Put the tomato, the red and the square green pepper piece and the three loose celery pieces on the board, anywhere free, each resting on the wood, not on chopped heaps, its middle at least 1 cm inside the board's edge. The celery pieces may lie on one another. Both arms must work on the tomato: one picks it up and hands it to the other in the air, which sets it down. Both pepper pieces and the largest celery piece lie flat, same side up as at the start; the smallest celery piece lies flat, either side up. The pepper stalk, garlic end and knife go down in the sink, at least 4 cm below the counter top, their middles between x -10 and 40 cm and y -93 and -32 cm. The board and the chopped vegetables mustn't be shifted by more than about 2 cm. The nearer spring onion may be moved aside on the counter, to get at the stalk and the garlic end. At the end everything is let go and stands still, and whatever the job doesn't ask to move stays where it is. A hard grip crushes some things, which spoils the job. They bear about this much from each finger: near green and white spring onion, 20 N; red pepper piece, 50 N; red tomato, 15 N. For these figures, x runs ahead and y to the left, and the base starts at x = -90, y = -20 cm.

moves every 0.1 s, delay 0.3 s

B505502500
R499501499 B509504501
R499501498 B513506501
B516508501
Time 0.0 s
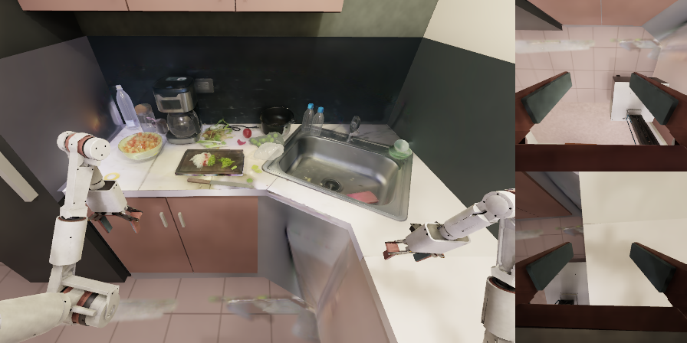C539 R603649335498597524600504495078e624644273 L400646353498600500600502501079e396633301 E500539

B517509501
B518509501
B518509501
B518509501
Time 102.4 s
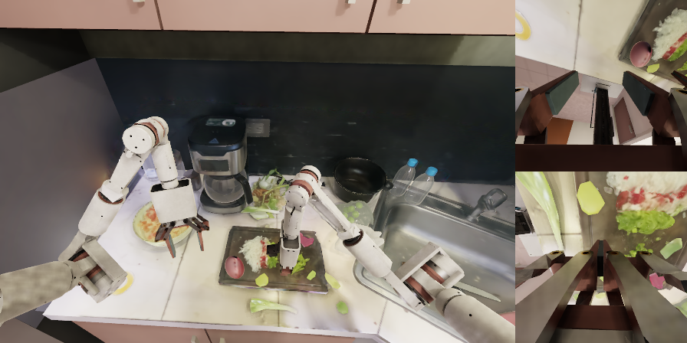C540 R520663329500600501509499600000e587630303 L457632327507597475596499527063e401618317 E500539

R499502500
R499502500
R499502500
hold
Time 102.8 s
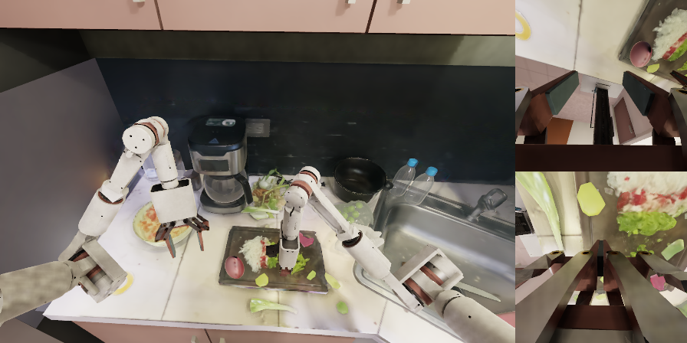C540 R520663329500600501509499600000e587631302 L457632327507597475596499527063e401618317 E500539

Re498503496
Re498503496
hold
hold
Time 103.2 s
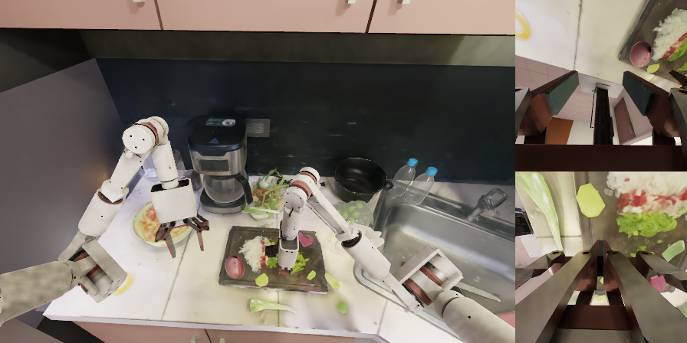C540 R520664329500600501509499600000e587631302 L457632327507597475596499527063e401618317 E500539

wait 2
R500494500500500500540
R500488500500500500540
R507481500500508501539
R514475500500515501520
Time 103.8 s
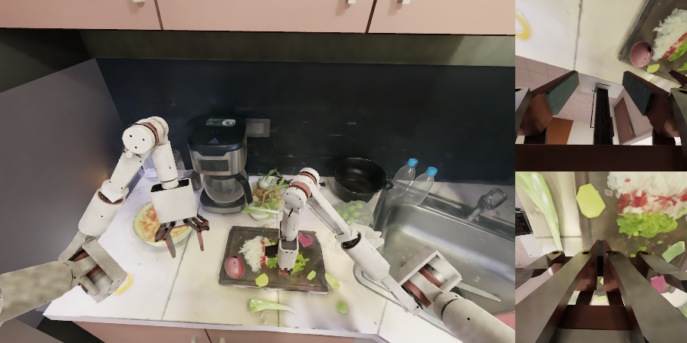C540 R519664328500600501509499600005e586632301 L457632327507597475596499527063e401618317 E500539

R508485501501509500507
R501497501
hold
hold
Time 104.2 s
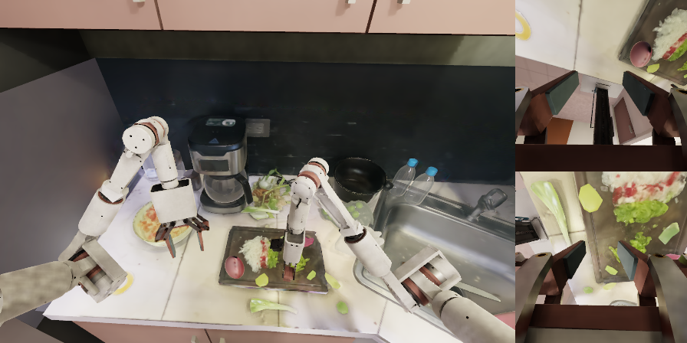C540 R523656328500600500521500598047e585631302 L457632327507597475596499527063e401618317 E500539

hold
R500500501e499502498
R502500503501498501500e497506493
R506499506503497503500e496512485
R511500507503498503500e494518478
R518502507503499503500e492520473
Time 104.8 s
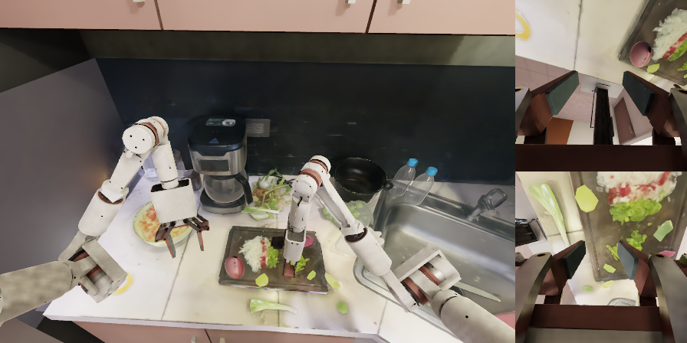C540 R523656329500600502522498598048e584631302 L457632327507597475596499527063e401618317 E500539

R525504506502500503500e492521468
R533508502501502501500e491521466
R540512498499503499500e491519465
R543514492497504499500e491517465
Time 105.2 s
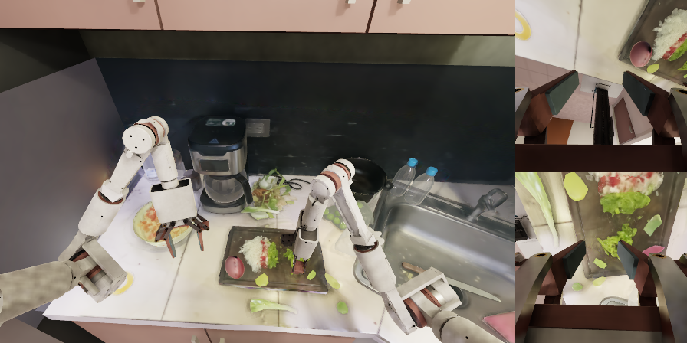C540 R530656333496600507518494598048e582638292 L457632327507597475596499527063e401618317 E500539

R543515487496505498500e493515468
R538515484495504498500e494511472
R530513485496504499500e496508478
R518508490497503499500e498505486
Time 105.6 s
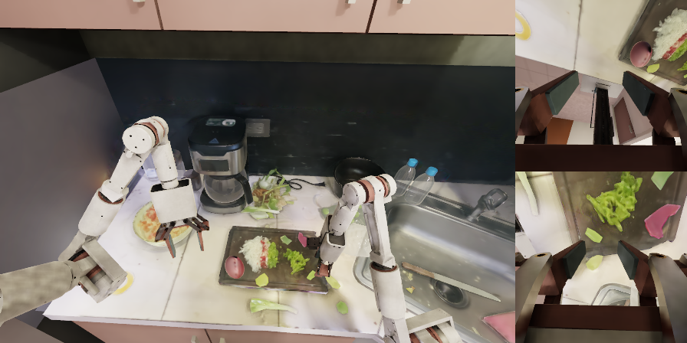C540 R548660331498600506522495597048e578645279 L457632327507597475596499527063e401618317 E500539

R506503495e499502495
R501501499
hold
hold
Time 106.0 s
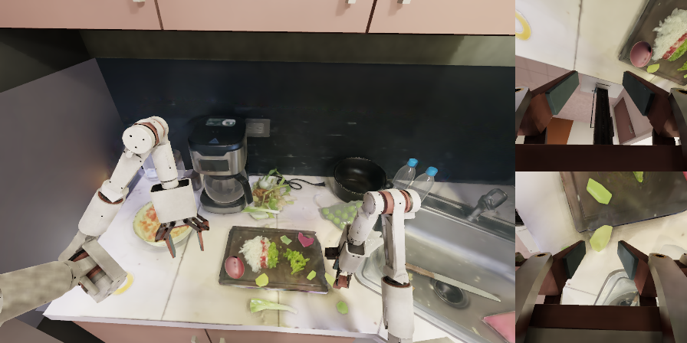C540 R559665326501600501526499597048e576649271 L457632327507597475596499527063e401618317 E500539

hold
R500508499e500503493
R498523499e501507482
R497525498e502508480
R499513497e501504490
R500503498
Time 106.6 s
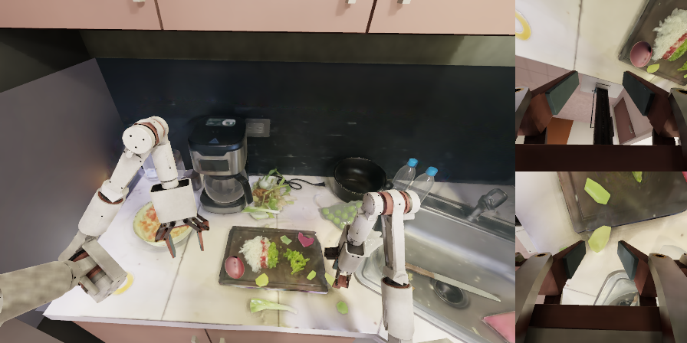C540 R559667326501600501526498596048e576649269 L457632327507597475596499527063e401618317 E500539

hold
hold
hold
R500500500500500500495
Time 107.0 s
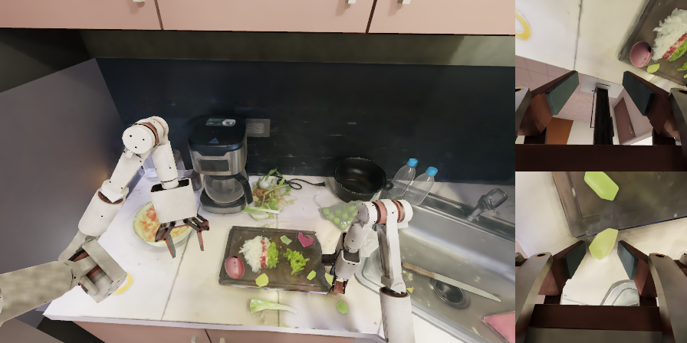C540 R558672325500600500526500596048e576651265 L457632327507597475596499527063e401618317 E500539

R500500500500500500495
R500500500500500500492
R500500500500500500492
R500500500500500500492
R500500501501500500492
R500500501500500500492
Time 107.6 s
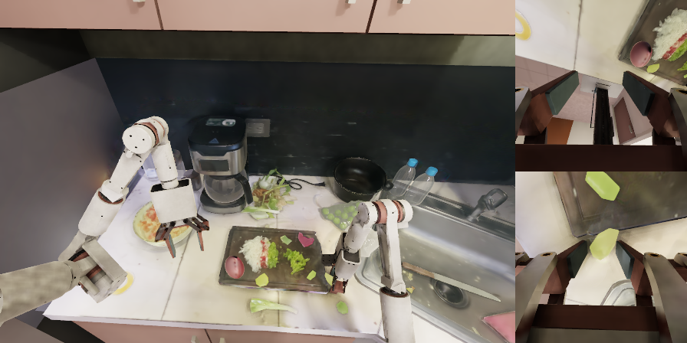C540 R558672325500600500526500597041e576651265 L457632327507597475596499527063e401618317 E500539

R500501500500500500492
R500500500500500500495
R500500499500500500495
R500500501500500500506
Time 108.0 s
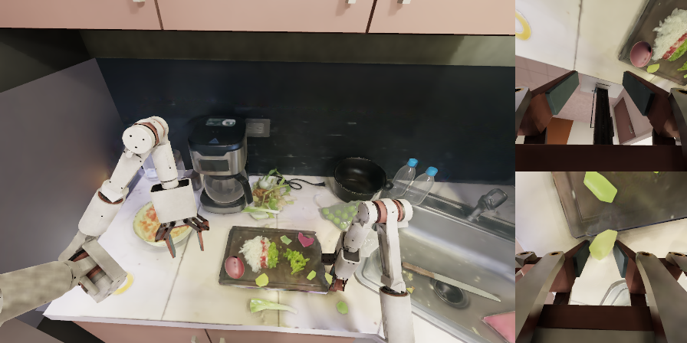C540 R558672326500600501526499597035e576651265 L457632327507597475596499527063e401618317 E500539

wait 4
R500478500
R500456500
R492458504501492500500
R483467504501484501500
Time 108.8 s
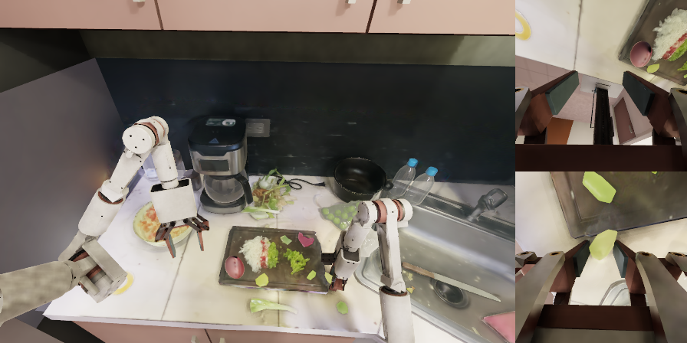C540 R558670325500600500526500596035e576650267 L457632327507597475596499527063e401618317 E500539

R489483502501491500500
R498496502
Re505500502
hold
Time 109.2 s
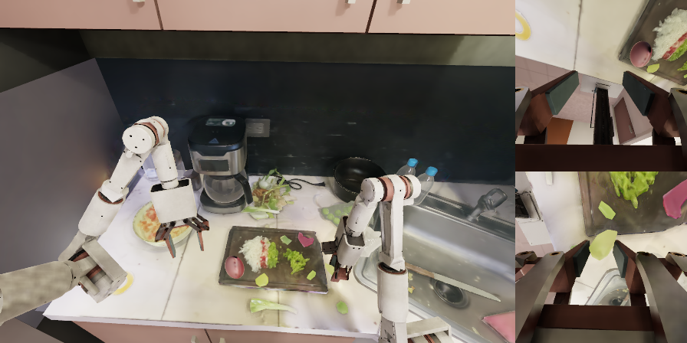C540 R555655326500600500514499599035e574645278 L457632327507597475596499527063e401618317 E500539

hold
R480504503499499501500e489498499
R433512508499497501500e465492497
R400517505500496500500e448487494
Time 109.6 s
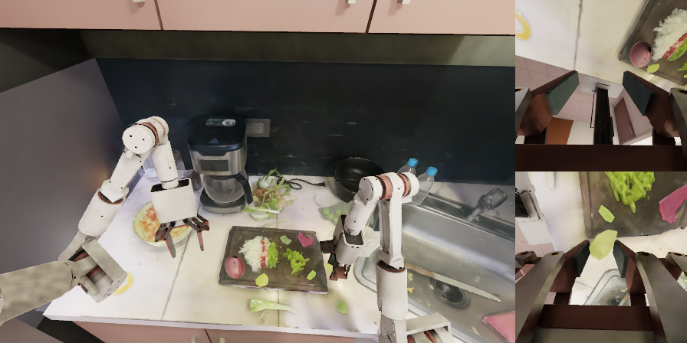C540 R554655326500600501513499599035e573644279 L457632327507597475596499527063e401618317 E500539

R417512498500496500500e458488494
R464504496e482494497
R493500498
hold
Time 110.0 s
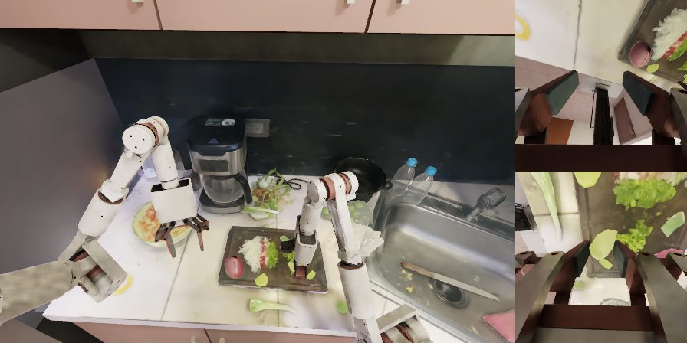C540 R525660328500600500510500600035e561641278 L457632327507597475596499527063e401618317 E500539

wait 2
R500507501
R501513501
R501513501
R500514501e516505504
